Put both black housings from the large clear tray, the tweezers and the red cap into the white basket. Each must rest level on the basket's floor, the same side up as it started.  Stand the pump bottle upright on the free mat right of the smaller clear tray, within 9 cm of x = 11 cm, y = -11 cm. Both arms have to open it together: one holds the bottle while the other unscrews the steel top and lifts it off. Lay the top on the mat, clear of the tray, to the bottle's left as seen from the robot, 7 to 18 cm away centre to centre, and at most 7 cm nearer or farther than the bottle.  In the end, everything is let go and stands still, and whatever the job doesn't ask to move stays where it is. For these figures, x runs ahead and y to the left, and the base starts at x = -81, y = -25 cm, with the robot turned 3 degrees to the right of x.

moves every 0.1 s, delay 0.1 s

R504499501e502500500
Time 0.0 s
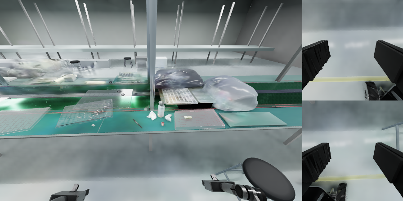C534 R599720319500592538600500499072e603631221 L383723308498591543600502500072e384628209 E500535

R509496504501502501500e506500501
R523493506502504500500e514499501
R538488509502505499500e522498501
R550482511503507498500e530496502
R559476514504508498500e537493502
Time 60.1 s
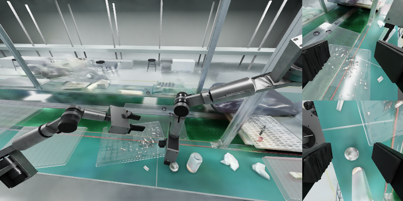C534 R519633320494600501522500598066e582519310 L485606350580553529535500406073e367596299 E500535

B518503520
B518503520
B518503520
B518503520
B518503520
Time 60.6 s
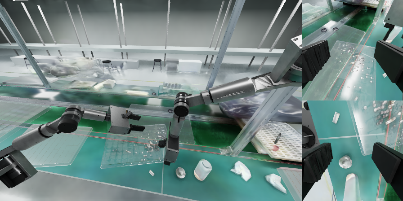C534 R519633320494600501522500598066e582519310 L485606350580553529535500406073e367596299 E500535

B518503520
B518504520
B518503520
B518503520
B518503520
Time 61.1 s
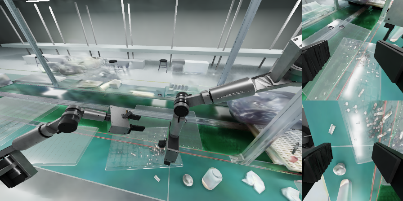C534 R519633320494600501522500598066e582519310 L485606350580553529535500406073e367596299 E500535

B518503519
B518503519
B518503520
B518503520
B514502515
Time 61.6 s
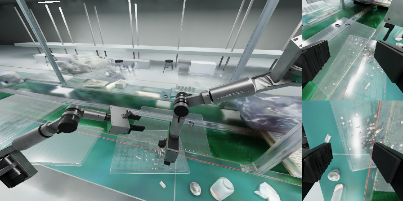C534 R519633320494600501522500598066e582519310 L485606350580553529535500406073e367596299 E500535

B509502509
hold
hold
hold
hold
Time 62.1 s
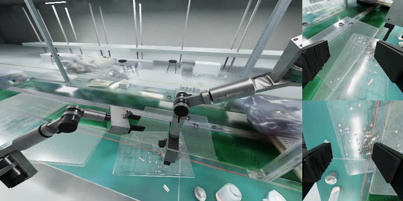C534 R519633320494600501522500598066e582520310 L485606350580553529535500406073e367596299 E500535

hold
R499503510501504501500e502503502
R499510540504516506500e509511506
R507518578507531511500e518519511
R526525608510541514500e525527514
R552527627513546515500e531532514
